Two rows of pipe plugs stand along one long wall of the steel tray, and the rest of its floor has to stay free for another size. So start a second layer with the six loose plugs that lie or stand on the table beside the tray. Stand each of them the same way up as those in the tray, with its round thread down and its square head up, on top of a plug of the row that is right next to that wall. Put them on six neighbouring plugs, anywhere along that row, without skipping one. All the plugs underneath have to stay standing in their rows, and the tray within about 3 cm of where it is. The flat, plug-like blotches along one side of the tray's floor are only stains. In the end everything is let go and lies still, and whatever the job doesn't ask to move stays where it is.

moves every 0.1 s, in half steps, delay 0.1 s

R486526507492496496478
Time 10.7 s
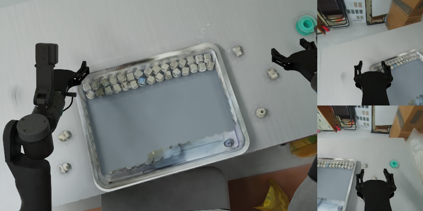C577 R577736341471560574594502535072e575728224 L439736329506560580600501492073e429726203

R472552516486492490478
R466558518484492491485
R466556518484492491500
R466560518482490492500
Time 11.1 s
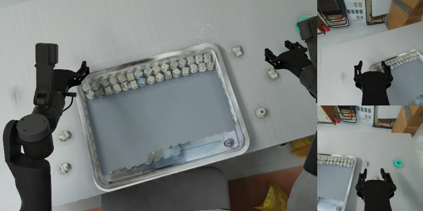C577 R573746344472568567592501539051e576727227 L439736329506560580600501492073e429726203

R465562521482490492500
R478538514488494496500
R477538513487494494500
R472552516484492491500
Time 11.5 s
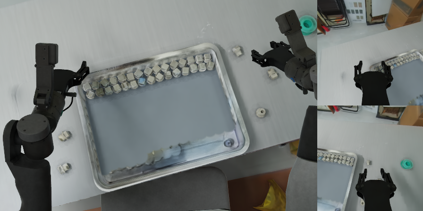C577 R567756347472577558590501543051e577726233 L439736329506560580600501492073e429726203

R464558519484490491500
R479538514489494493500
R485532512492496494500
R485532512492496494500
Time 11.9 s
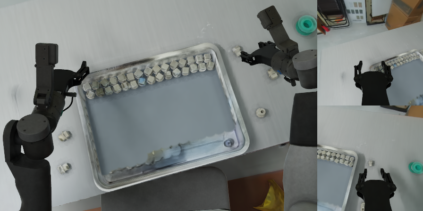C577 R562765350473583549588500548051e577725240 L439736329506560580600501492073e429726203

R483530511492496494500
R484522508492496496500
R487518507495498498500
R489514506495498498500e484498514
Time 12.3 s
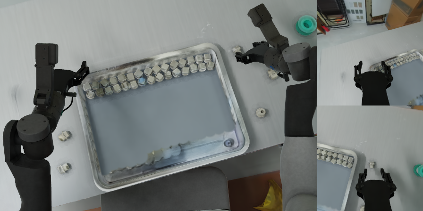C577 R559771351475586544587500550051e576724244 L439736329506560580600501492073e429726203

R491512505
R489508506498498501500
R495510504
R493508505497498499500
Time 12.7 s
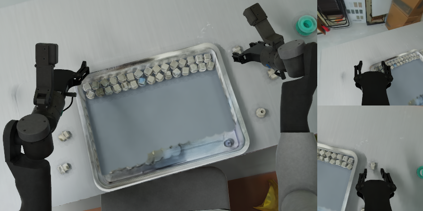C577 R558774352475588541586501551051e574723246 L439736329506560580600501492073e429726203

R493510505
R495504504497498499500
R496502501
hold
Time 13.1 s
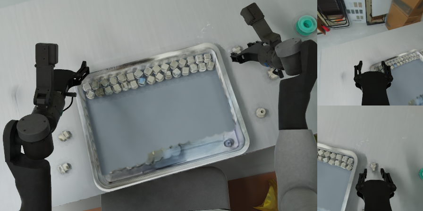C577 R556775352475588540585501552051e574723248 L439736329506560580600501492073e429726203

hold
hold
R503512501499498498495
R504524501499496498495
R504526499500496500500
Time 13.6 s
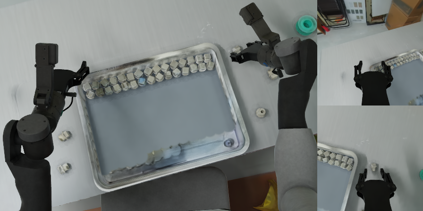C577 R557777352475589539585500553047e574723248 L439736329506560580600501492073e429726203

R501520497501496502500
R501514497
R501516497
R499514498
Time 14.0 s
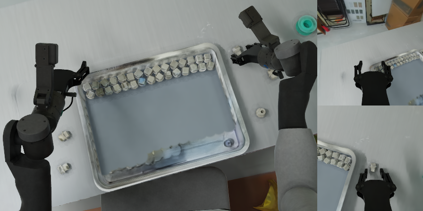C577 R558780352474588539584500555046e574723248 L439736329506560580600501492073e429726203

R497514499
R497514499
R497512499
R497506499500500500460
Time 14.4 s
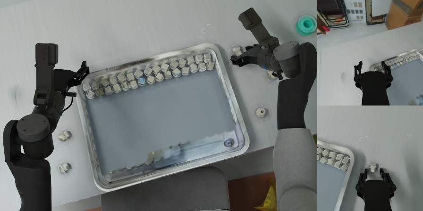C577 R558782352474589539584500555046e573723248 L439736329506560580600501492073e429726203

R497504499500500500460
R497502499500500500466
R496502499500498500483
R497502499500498500483
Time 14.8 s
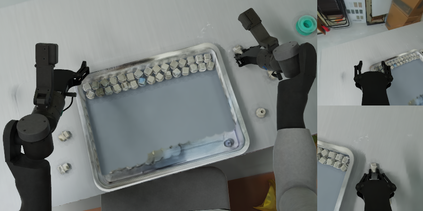C577 R558783352474589539584500555018e573723248 L439736329506560580600501492073e429726203

R497502499500500500483
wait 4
R508490493500484500490
R516480486500470500490
R529480487500464500490
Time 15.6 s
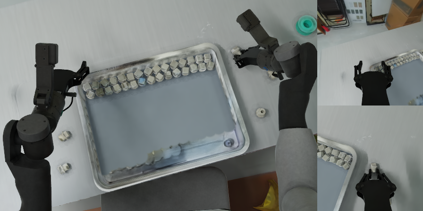C577 R557782351471588536579501561018e576722248 L439736329506560580600501492073e429726203

R526482491500462500490
R529490492501462497490
R526492491501462497490e561464521
R526496489500462500490e559460523
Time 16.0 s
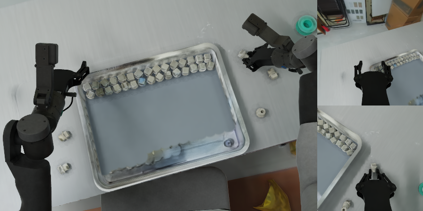C577 R562779348460588526557501582018e587717252 L439736329506560580600501492073e429726203

R532500489501462497490
R528502488499464498490
R524502491499468498490
R518500498500478500490e527468522
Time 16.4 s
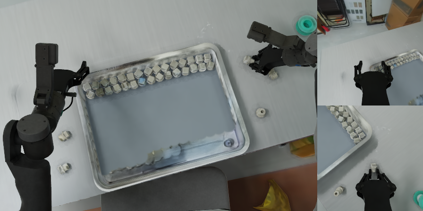C577 R567780345456589515533501594018e594711256 L439736329506560580600501492073e429726203

R515500499500484500490e528470518
R518506498501486497490
R512506498502486499490
R509504497500488500490
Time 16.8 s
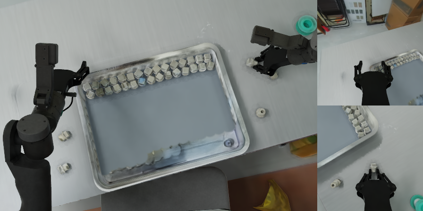C577 R569781344454588510524501597018e597707259 L439736329506560580600501492073e429726203

R510502499500488500490e514476516
R509502501502488499490e517474517
R515502501501494496490
R507498502
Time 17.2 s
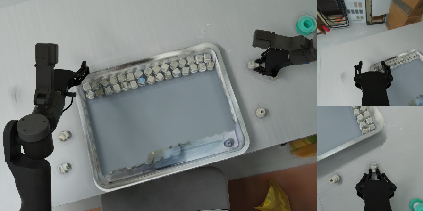C577 R570783343453588507516501599018e599704262 L439736329506560580600501492073e429726203

R505498502
R505498502
R505498502
R505498502
R503498503
hold
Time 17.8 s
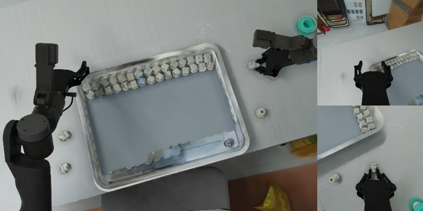C577 R570783343454589506516501599018e599704262 L439736329506560580600501492073e429726203

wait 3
R500498500500500500533
R500500500500500500533
R500500500500500500528
R498500501500498500509
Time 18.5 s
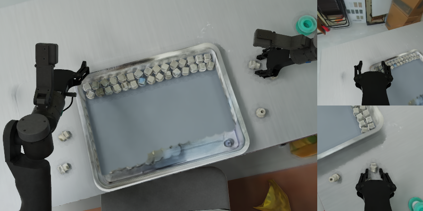C577 R571782343454589507516501599045e599703262 L439736329506560580600501492073e429726203

hold
hold
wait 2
R496500499499500485500
R494498500496500470500
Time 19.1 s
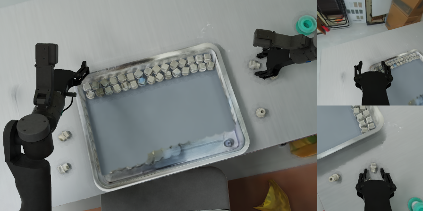C577 R571783343458591506516501599049e598703263 L439736329506560580600501492073e429726203

R485494501495498463500
R484492504495498463500
R482492504495498463500e492474532
R484492504495498463500e489468540
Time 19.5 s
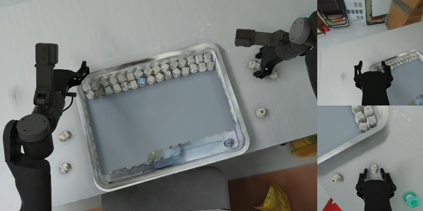C577 R568782343483599502517501599049e596702266 L439736329506560580600501492073e429726203

R491492503496496459500
R488492502495498462500
R482492504494498466500
R491494503494498466500e462456554
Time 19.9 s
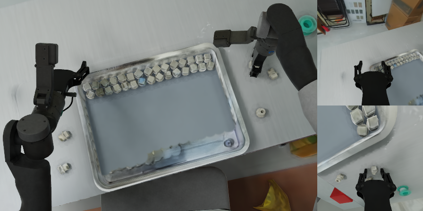C577 R567781343507600498516501599049e592697273 L439736329506560580600501492073e429726203

R497496503498498475500
R500494506499498473500
R499496503495500468500
R493494505496498476500
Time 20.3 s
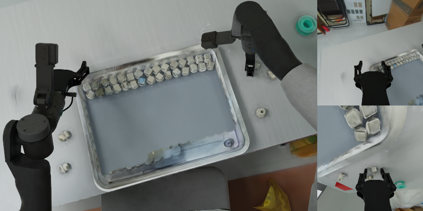C577 R565780343527596495516501599049e585691281 L439736329506560580600501492073e429726203

R505494507500500487500
R507498502
hold
hold
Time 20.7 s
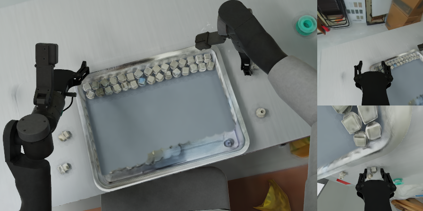C577 R565780344534594494516501599049e579688285 L439736329506560580600501492073e429726203

hold
R500504500501500502493
R500508500501498502493
R500512500500498500495
R501516497e494490506
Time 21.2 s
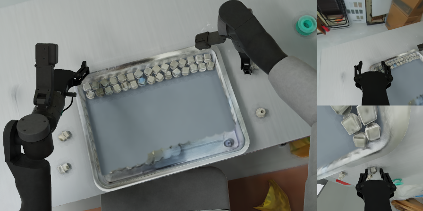C577 R565780344534594495515500599043e579688285 L439736329506560580600501492073e429726203

R499514498e494486508
R508502504
R503500503
R501500502500498500460
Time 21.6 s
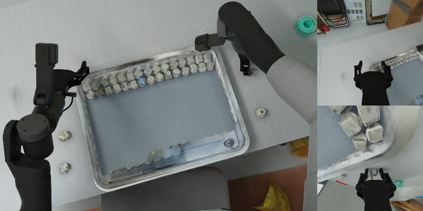C577 R565782344534594494515501599043e578687286 L439736329506560580600501492073e429726203

R501500502500498500460
R500500500500498500470
R500500500500500500485
R500500500500500500485
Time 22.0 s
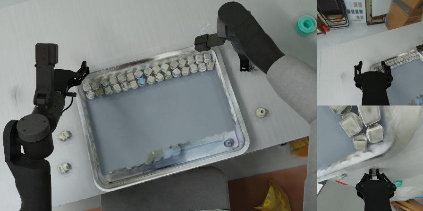C577 R565782344534594494514501599016e578687286 L439736329506560580600501492073e429726203

R501500502500500500485
hold
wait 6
R490466497501500504490
R482432496503500508490
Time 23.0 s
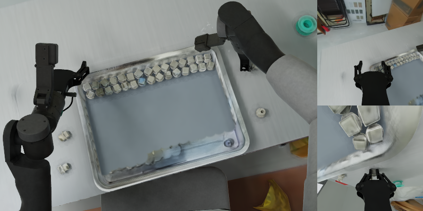C577 R564780343533594494515501599016e580685286 L439736329506560580600501492073e429726203

R457414498505500520490
R434416494504500530490
R427434492505500532490e545460495
R433452492504502530490e535468496
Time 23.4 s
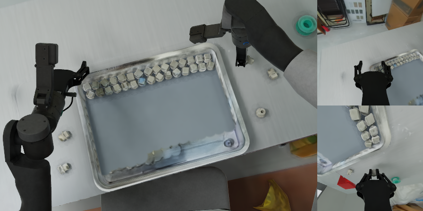C577 R552765342515599497515501599016e589679285 L439736329506560580600501492073e429726203

R451466494504500524490
R447474494505502526490
R433478490504502530490
R445484488502502525490e517500489
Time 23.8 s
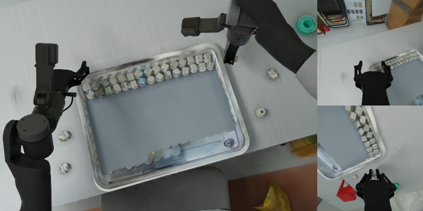C577 R542759342499600500516500599016e593677284 L439736329506560580600501492073e429726203

R445486490505502526490e517502489
R440486492506500528490
R447492489502500525490
R445496488502502525490
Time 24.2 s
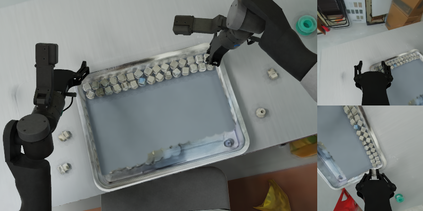C577 R528756340478597503516500599016e596680281 L439736329506560580600501492072e429726203

R436498489504502530490
R447500487504500524490
R449504488504502524490
R436504489504502530490
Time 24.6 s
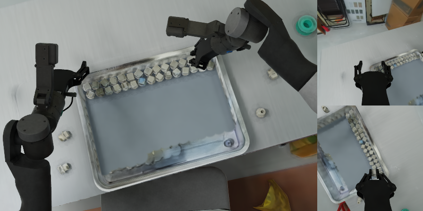C577 R516755339460591508518499598016e597686277 L439736329506560580600501492072e429726203

R448508487502500525490
R444508486502500525490
R432508488504502528490
R444510486502502525490
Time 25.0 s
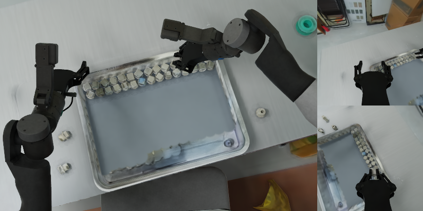C577 R506756337445583511518499598016e597693274 L439736329506560580600501492072e429726203

R446512485502500525490
R436514489504502528490
R447516487502502523490e478544474
R448520487502502525490e475544473
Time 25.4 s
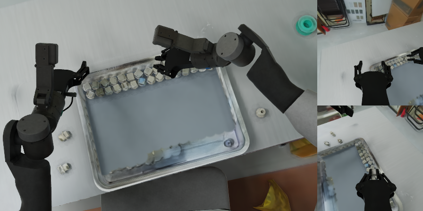C577 R492758335430570514519500598016e593701269 L439736329506560580600501492072e429726203

R443518490504502528490
R448522487502502523490
R461524491502502516490
R470524494500500513490
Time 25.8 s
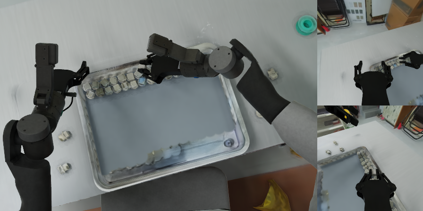C577 R482761334420558516520500598016e589707266 L439736329506560580600501492072e429726203

R479524495500500511490
R483520495501500508490
R487518494500502506490
R490514495
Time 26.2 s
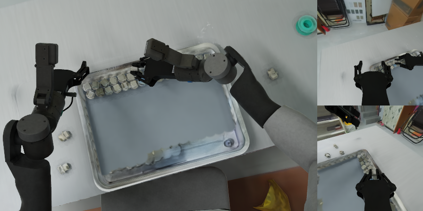C577 R477764334416551517520500598016e585710264 L439736329506560580600501492072e429726203

R492512494499500504490
R490510497
R492514496499500503490
R492510494501500504490
